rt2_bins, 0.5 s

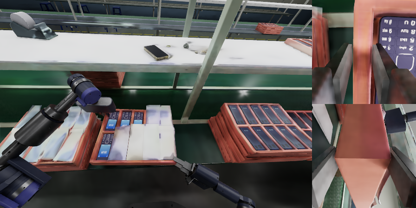R 365 -96 163, 54 84 0, 0 1 100, 45. L 628 278 191, 25 -1 -97, -4 -100 0, 18. Camera 203 37 754, 67 -8 -74, -6 -100 5

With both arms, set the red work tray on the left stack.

0 130 147 142 128 128 128 158 129 147 142 128 128 130 239
